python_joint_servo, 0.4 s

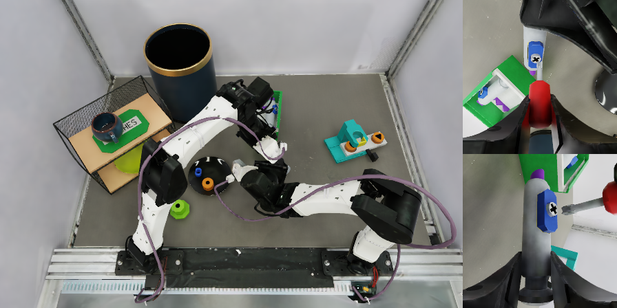R joints 62 94 43 6 54 -39, 286 -84 98, 90 -1 -44, 43 -21 88, 32. L joints -43 120 119 -75 21 99, 330 -25 167, -8 -42 -91, -60 74 -29, 22. Camera -157 31 965, 48 3 -87, 1 -100 -3
right.servo_j([1.080, 1.649, 0.747, 0.111, 0.939, -0.686])
right.gripper.move(0.032)
left.servo_j([-0.747, 2.102, 2.078, -1.306, 0.361, 1.726])
left.gripper.move(0.022)

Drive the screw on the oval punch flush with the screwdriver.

right.gripper.move(0.000)
left.servo_j([-0.748, 2.096, 2.064, -1.283, 0.359, 1.727])
left.gripper.move(0.000)
